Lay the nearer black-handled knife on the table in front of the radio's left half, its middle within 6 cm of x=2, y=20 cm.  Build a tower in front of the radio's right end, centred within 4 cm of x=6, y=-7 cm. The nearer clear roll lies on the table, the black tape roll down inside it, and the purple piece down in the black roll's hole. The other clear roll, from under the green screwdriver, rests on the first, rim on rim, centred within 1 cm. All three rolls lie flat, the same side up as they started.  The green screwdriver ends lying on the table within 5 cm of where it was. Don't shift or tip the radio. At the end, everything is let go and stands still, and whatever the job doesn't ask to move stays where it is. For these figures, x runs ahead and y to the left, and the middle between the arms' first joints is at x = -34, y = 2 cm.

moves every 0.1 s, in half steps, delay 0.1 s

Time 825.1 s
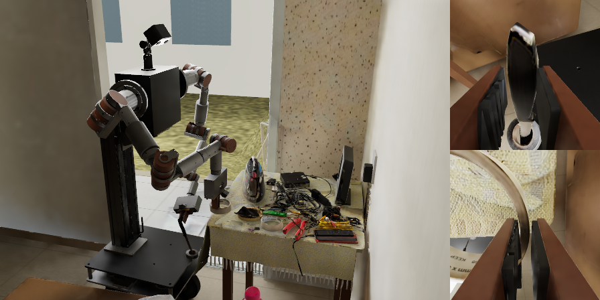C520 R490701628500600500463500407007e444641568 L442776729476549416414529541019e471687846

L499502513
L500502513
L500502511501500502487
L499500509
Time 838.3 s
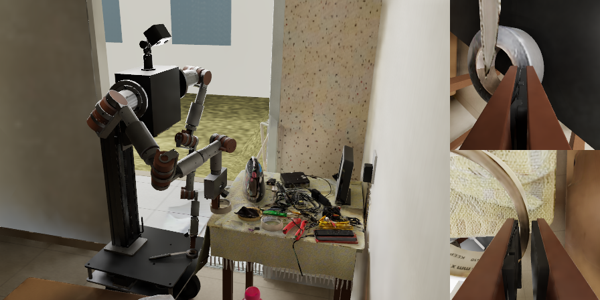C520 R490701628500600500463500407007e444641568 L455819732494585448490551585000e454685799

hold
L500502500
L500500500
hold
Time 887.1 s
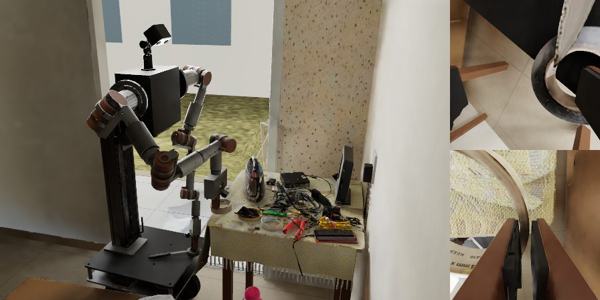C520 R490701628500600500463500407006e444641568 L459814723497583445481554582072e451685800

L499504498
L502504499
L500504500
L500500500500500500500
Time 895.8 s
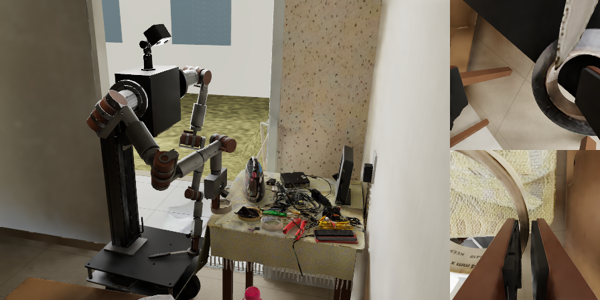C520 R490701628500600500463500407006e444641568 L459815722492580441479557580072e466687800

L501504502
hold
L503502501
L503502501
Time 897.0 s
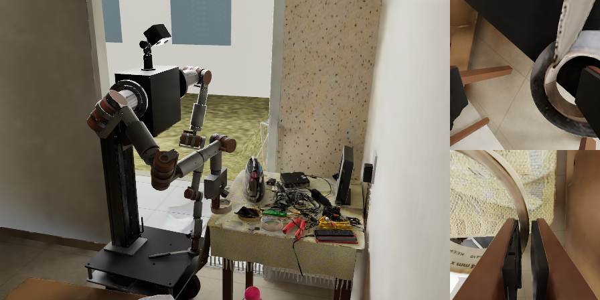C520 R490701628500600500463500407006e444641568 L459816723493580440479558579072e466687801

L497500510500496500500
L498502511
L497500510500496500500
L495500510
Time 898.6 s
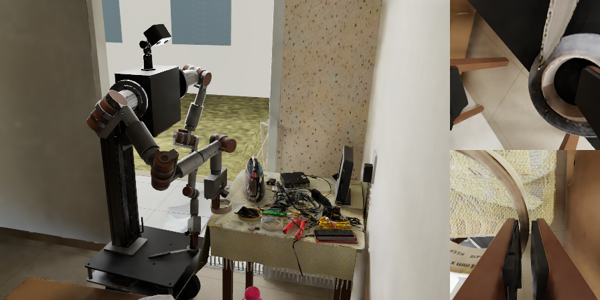C520 R490701628500600500463500407006e444641568 L457815730499579439471558576072e454688811

L495502504
L494502507501498502500
L494500507
L496500506500498500500
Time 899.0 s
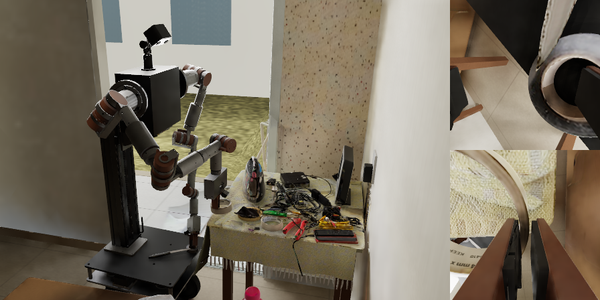C520 R490701628500600500463500407006e444641568 L457815731500579439470558576072e453688812

L496500506
L495500504500498500500
L496502501
L494500502
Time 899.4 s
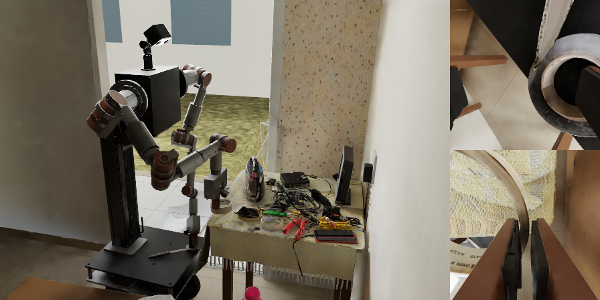C520 R490701628500600500463500407006e444641568 L456815732501579439469558575072e451688813

L495500504500498500500
L496502506
L495500504
L495500504
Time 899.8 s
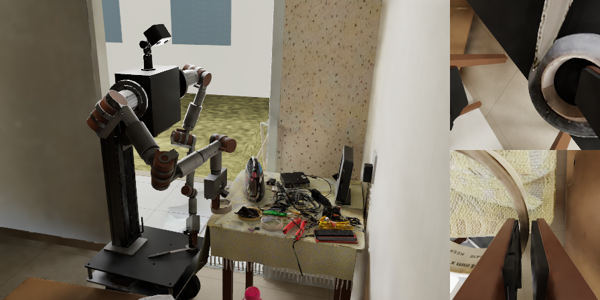C520 R490701628500600500463500407006e444641568 L456815733502579439468558575072e450688814

L495500504500498500500
L495500504
L496502506501498502500
L497502503
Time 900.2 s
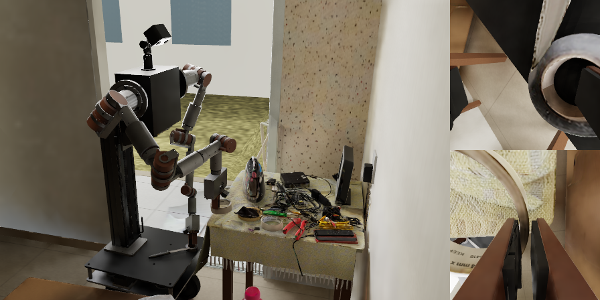C520 R490701628500600500463500407006e444641568 L456815734503579439467558574072e449688814

hold
hold
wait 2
L497490499
L497480499
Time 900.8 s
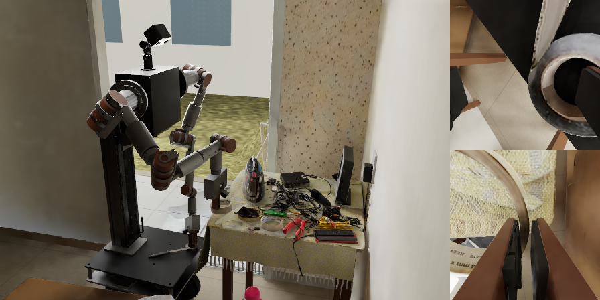C520 R490701628500600500463500407006e444641568 L456815734502579439467558574072e449688814

L499476498
L499476496
L496486500
L496496500
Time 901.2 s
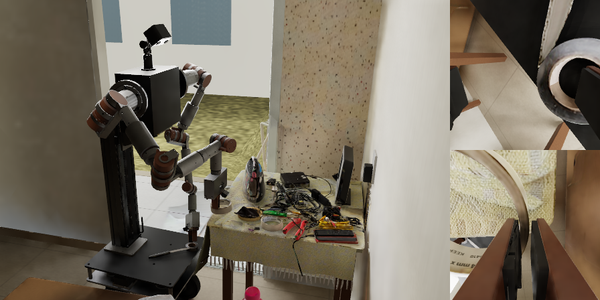C520 R490701628500600500463500407006e444641568 L456811735502580440467557575072e439686817

hold
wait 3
L493500488499500503500e508502493
L478500459498500511500e529506474
L470500437499502520500e550508456
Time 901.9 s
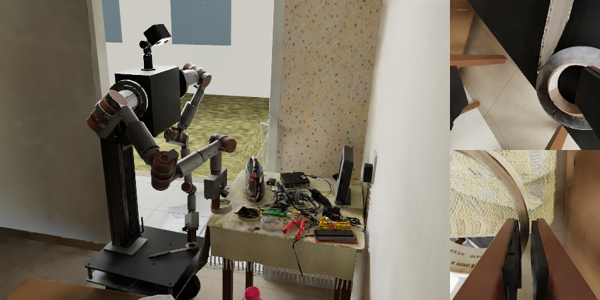C520 R490701628500600500463500407006e444641568 L453811733500580440465556575072e440686815

L471502434501504521500e559506446
L480502448504504516500e554502450
L493500469504504509500e535500468
L498500488e514500486
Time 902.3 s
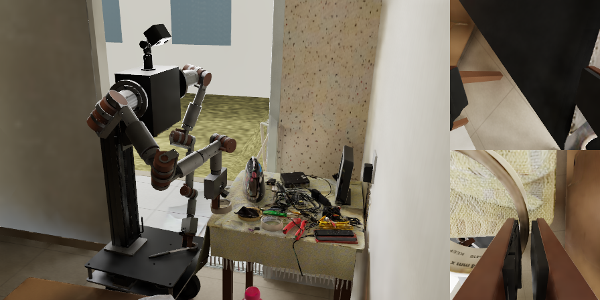C520 R490701628500600500463500407006e444641568 L448811722488580441459550576072e450687807

hold
hold
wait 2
L500502500
L499504498
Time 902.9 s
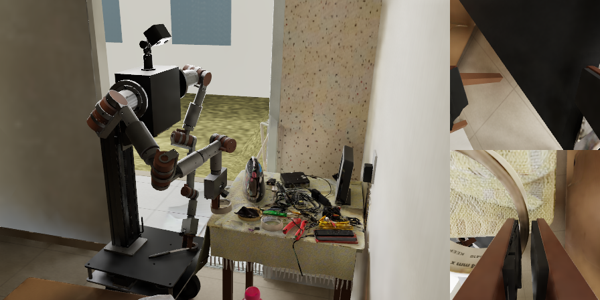C520 R490701628500600500463500407006e444641568 L448811721487580441459549577072e452687805

hold
L501502497
L501504497
L502504499
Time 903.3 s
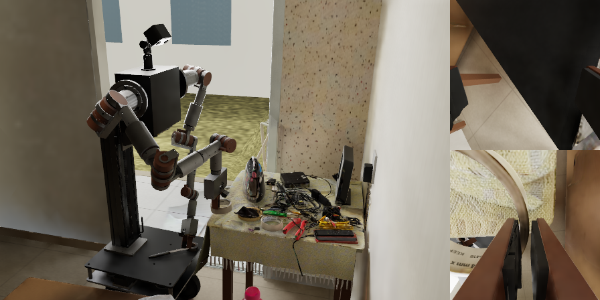C520 R490701628500600500463500407006e444641568 L448812721486580442458549577072e453687804

L502504499
L500504500
L500504500
hold
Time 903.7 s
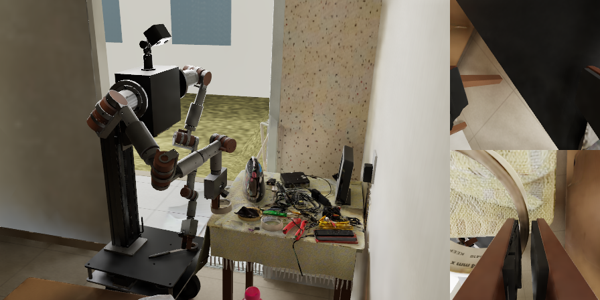C520 R490701628500600500463500407006e444641568 L447813720486580441459549577072e456687802

L502504499
L502504499
L501504502
hold
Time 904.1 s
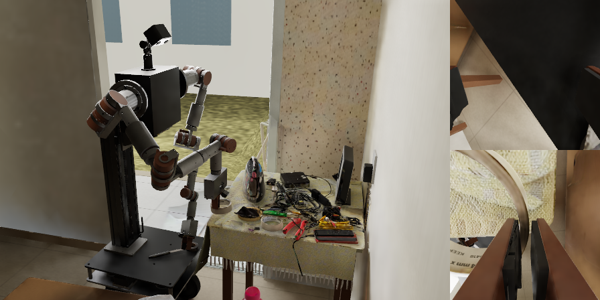C520 R490701628500600500463500407006e444641568 L447813719486580441459549577072e458687800

L500504500
L502504499
L503504501
L501504502
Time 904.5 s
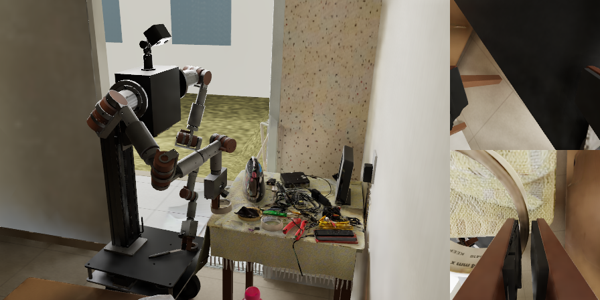C520 R490701628500600500463500407006e444641568 L447814719486580441459549577072e461686798

L500504500
L502504499
L501504502
L501502504
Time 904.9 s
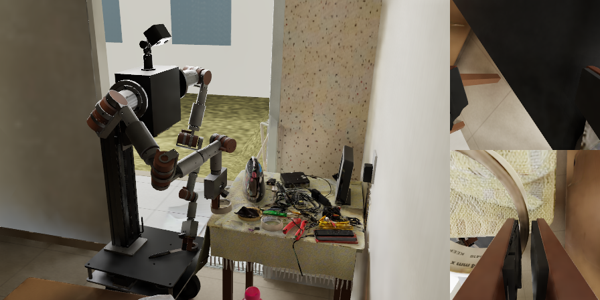C520 R490701628500600500463500407006e444641568 L448815720487580442459549577072e463686796

L501502504
L501502504
L500502504
L500502506500498500500
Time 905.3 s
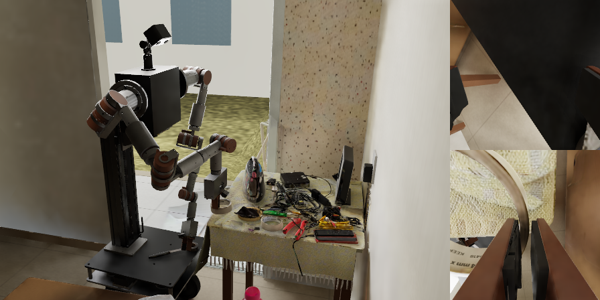C520 R490701628500600500463500407006e444641568 L447815720486580442459549577072e463685795

L502500506
L501500504e488504513
L502502506500496500500
L503502507
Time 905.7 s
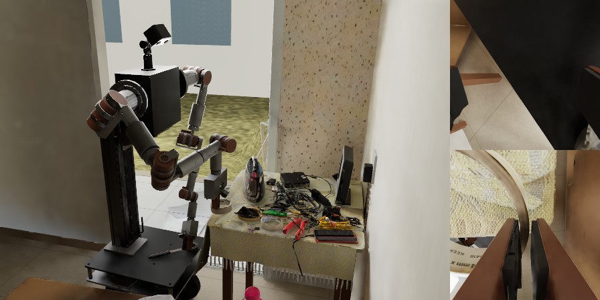C520 R490701628500600500463500407006e444641568 L448815721487580441459550576072e462686798

L500500504
hold
L500500504500496500500
L500500504
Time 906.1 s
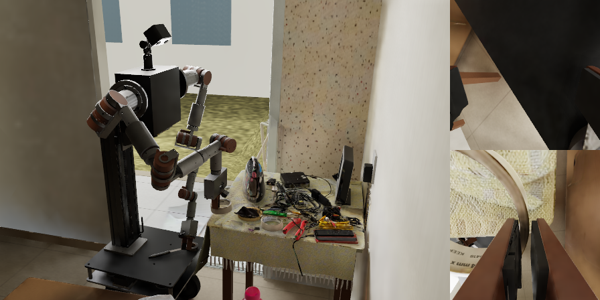C520 R490701628500600500463500407006e444641568 L447815721488580441457550576072e461686799

L500502506
L501502504
L501500504500498500500
L501500504
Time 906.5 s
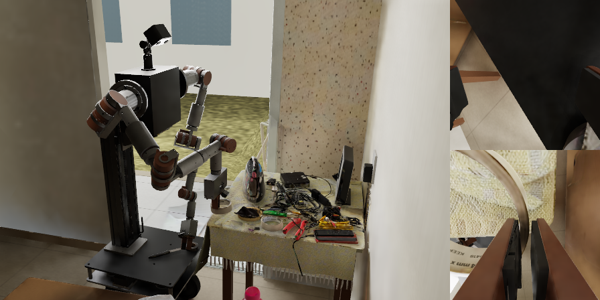C520 R490701628500600500463500407006e444641568 L447815722489579440456550575072e459687801

L500500506500496500500
hold
L499502503
L500502504
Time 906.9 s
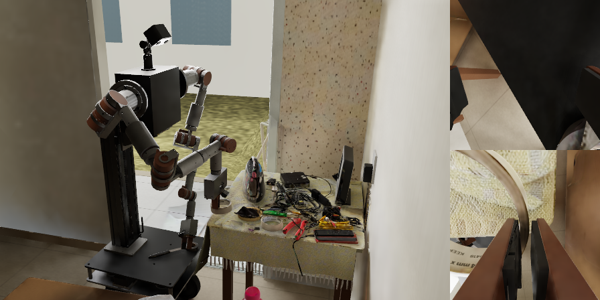C520 R490701628500600500463500407006e444641568 L447815723490579440455550574072e457687803

L500500504500498500500
L500500504
L500502504
L498502505500498500500
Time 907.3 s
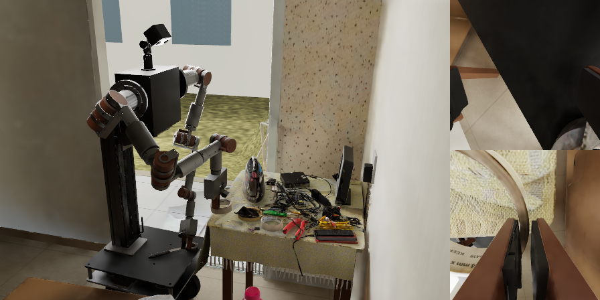C520 R490701628500600500463500407006e444641568 L447815724490579440454550573072e456687803

L500500504
L500500504500498500500
L500500504
L500502504502496499500
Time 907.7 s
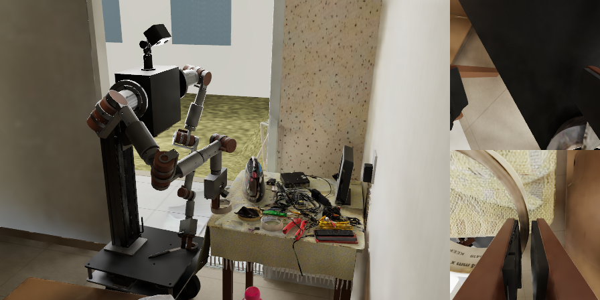C520 R490701628500600500463500407006e444641568 L447815724491579440453550573072e455687804

L500502504
Le503502507
L500500504
L498500505500498500500
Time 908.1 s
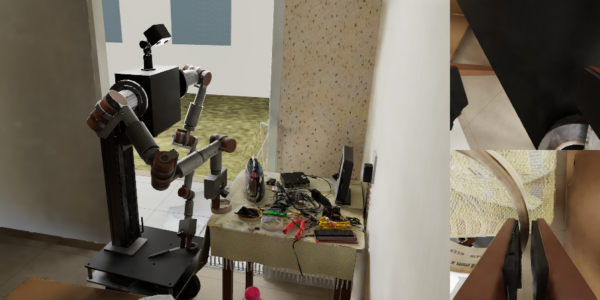C520 R490701628500600500463500407006e444641568 L446815725492580440452549573072e453687805

L500500504
L498500505500496500500
L498500507
L498502507
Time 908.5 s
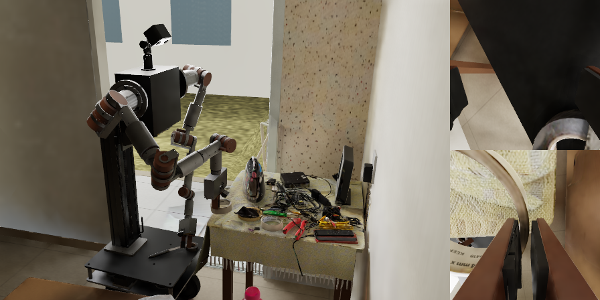C520 R490701628500600500463500407006e444641568 L447815727493580440451549572072e452687806

L500502504500498500500
L501500504
L500500504500496500500
L498500505
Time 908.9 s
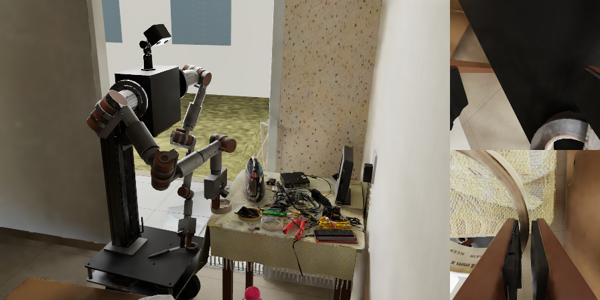C520 R490701628500600500463500407006e444641568 L446815727494580440450550571072e451687807

L498502505
L498502505500498500500
L498500505
L498500505500498500500
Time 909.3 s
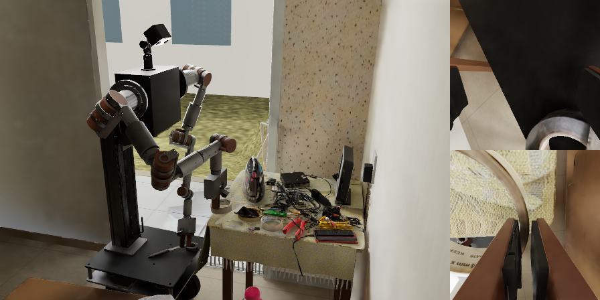C520 R490701628500600500463500407006e444641568 L446815728495580440449550570072e450687808

L500500504
L498500505500496500500
L500500504
L498502505
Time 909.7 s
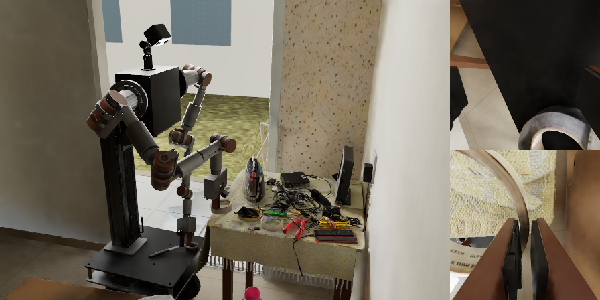C520 R490701628500600500463500407006e444641568 L445815729496580440447550569072e448687809

L500502504500498500500
L499500503
L498500505501496502500
L498500505
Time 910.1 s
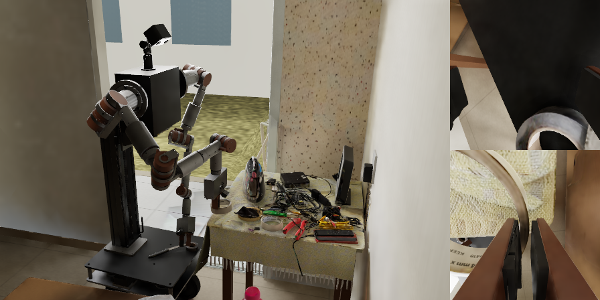C520 R490701628500600500463500407006e444641568 L445815730497580440446550568072e447687809

L498500505
L498502505500498500500
L500502504
L500500504500498500500
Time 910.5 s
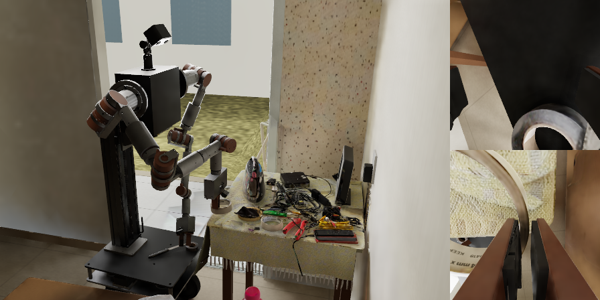C520 R490701628500600500463500407006e444641568 L445815731498580440445550567072e446687810

L498500505
L496500506500496500500
L497500503
L497500503
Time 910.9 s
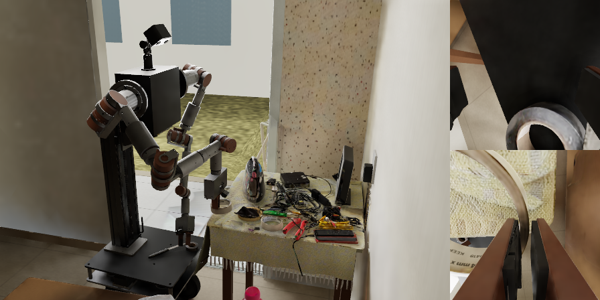C520 R490701628500600500463500407006e444641568 L444815732499580440444549566072e445687811

hold
hold
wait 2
L502496499
L503492497
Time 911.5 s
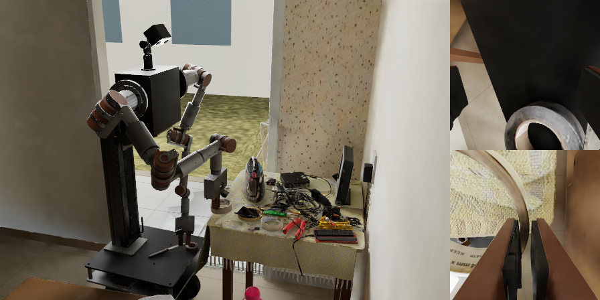C520 R490701628500600500463500407006e444641568 L444815732500580440443549566072e443686812

L503472497
L501452497
L501472504
L499496503
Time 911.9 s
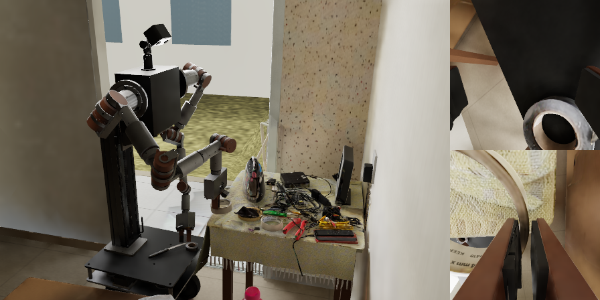C520 R490701628500600500463500407006e444641568 L445808731499580439444550566072e432683813

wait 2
Le498500501
L498500501e499500503
L496502500503504501500e503502501
L494504500503506501500e507502502
